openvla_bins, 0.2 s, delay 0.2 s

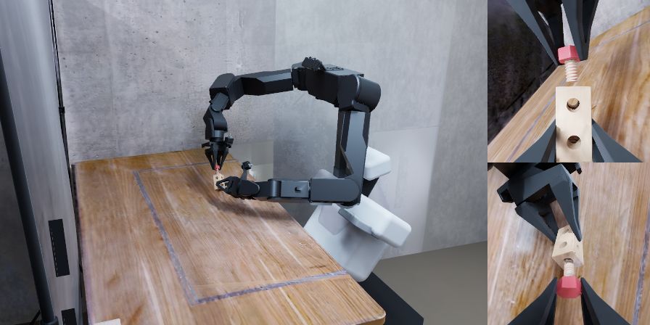R -105 17 1888, 1 99 -15, -83 -8 -55, 24. L -87 86 1856, -84 -12 53, 47 32 82, 29. Camera 798, 0 -94 -34

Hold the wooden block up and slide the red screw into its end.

129 130 127 128 128 128 0 128 128 128 128 128 128 0
